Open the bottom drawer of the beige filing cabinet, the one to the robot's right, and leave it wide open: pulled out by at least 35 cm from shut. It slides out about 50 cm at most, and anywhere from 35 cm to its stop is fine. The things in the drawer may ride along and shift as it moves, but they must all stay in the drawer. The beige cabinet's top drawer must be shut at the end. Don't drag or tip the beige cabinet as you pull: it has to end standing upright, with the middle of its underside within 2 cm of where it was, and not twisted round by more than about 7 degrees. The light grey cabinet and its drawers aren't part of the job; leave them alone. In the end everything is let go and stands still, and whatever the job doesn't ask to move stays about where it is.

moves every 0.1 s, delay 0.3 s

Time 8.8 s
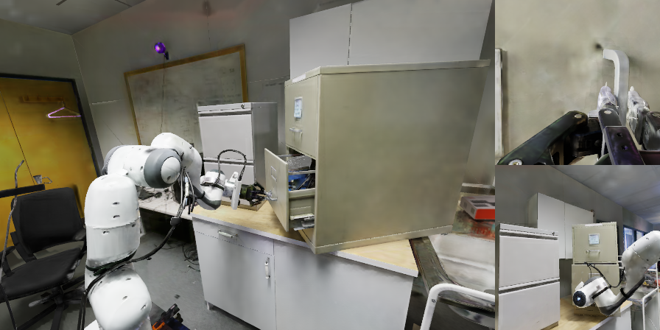C515 R517603481597525497475597495012e421529384

R435501487
R434501487
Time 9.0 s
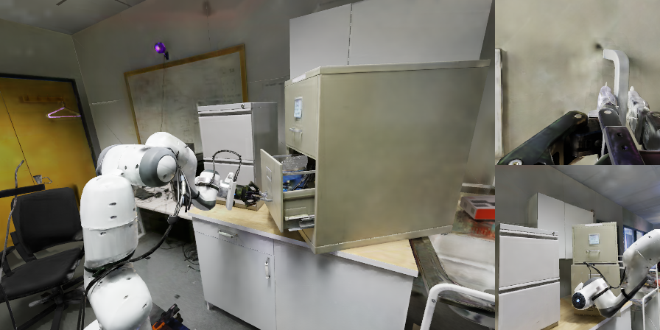C515 R511603481597525496474597495012e418527383

R431501487502498499490
R440501488502498499490
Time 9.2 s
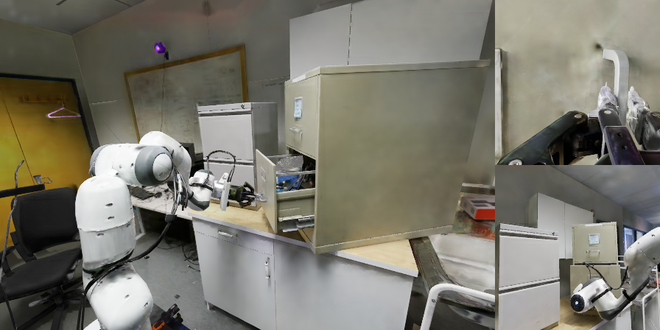C515 R505603480597526496474597495012e416526381

R438501487502498499490
R437501487502498499490
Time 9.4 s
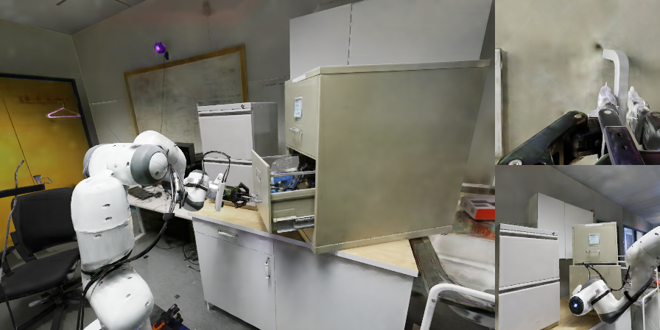C515 R499603479597526496474596495012e413526380

R434501486502498499490
R444501488502498499490
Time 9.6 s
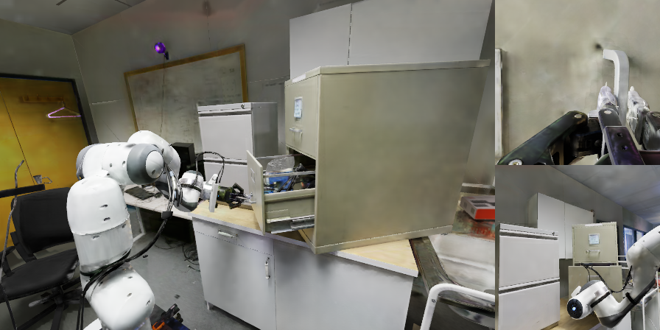C515 R492603478597525496474597495012e411525379

R442501487502498499490
R440501487502498499490
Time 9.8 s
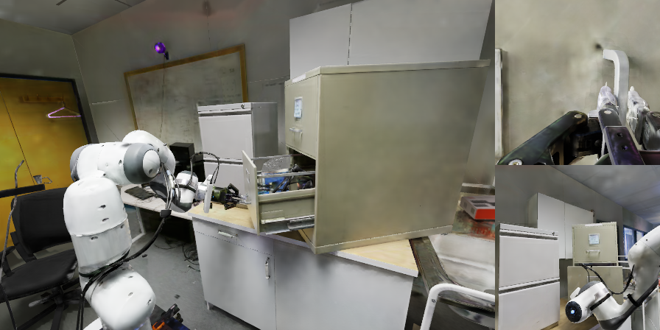C515 R486603477597525496474597495012e409524378

R443501487502498499490
R444501487502498499490
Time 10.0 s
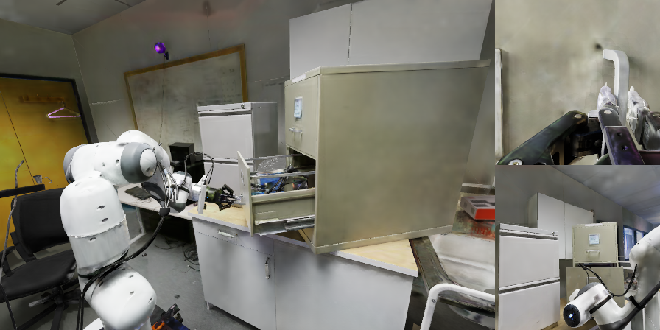C515 R480603476597525496475597495012e407524376

R448501488502498499490
R453501489502498499490
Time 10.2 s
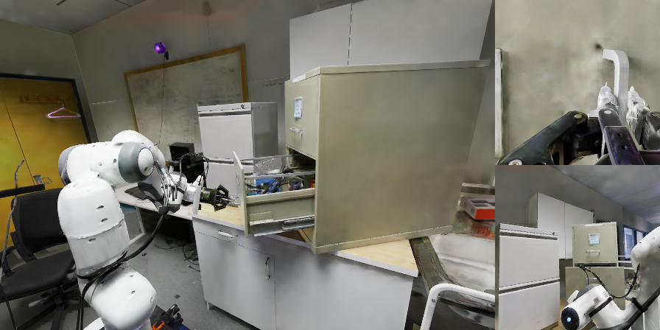C515 R474603475597525496475597495012e405524375

R461501490502498499490
R466501491502498499490
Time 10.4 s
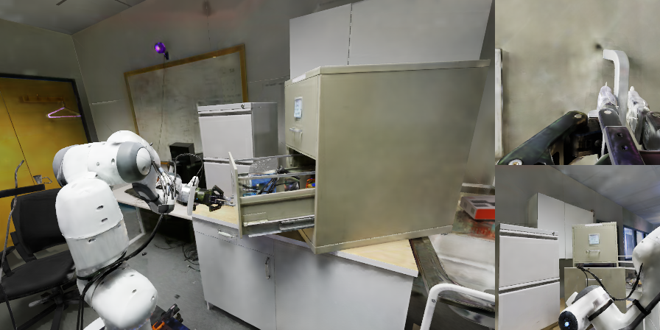C515 R468603474597525496475597495012e403524375

R470501491502498499490
R473501492502498499490
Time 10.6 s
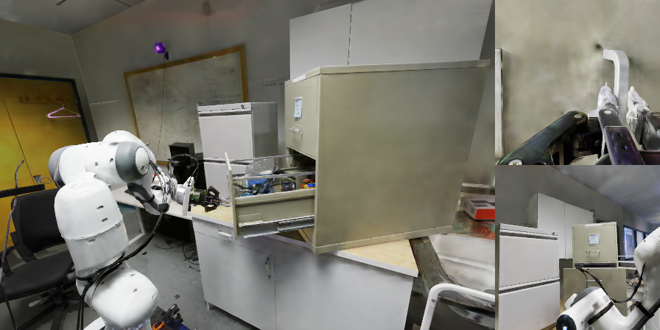C515 R463603473597525496475597495012e402523374

R474501492502498499490
R474501492502498499490
